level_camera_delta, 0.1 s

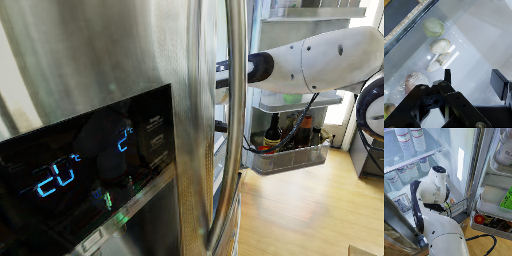R -42 416 605, -22 94 -27, -92 -29 -28, 54. Camera 581, -1 42 91, 100 3 0

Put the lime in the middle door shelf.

R498550500489489478499
